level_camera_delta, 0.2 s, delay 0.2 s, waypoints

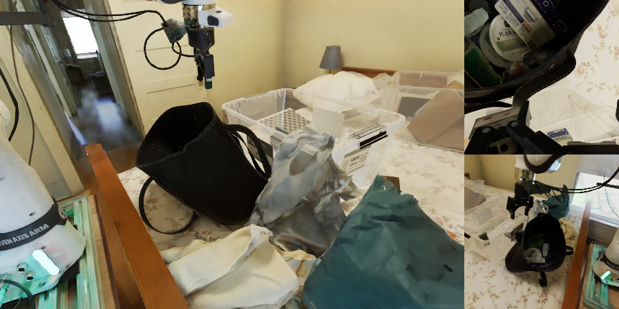R -95 162 767, -5 98 20, -32 -20 92, 88. Camera 544, -2 49 87, 100 5 0

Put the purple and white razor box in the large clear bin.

R414575445496455483500
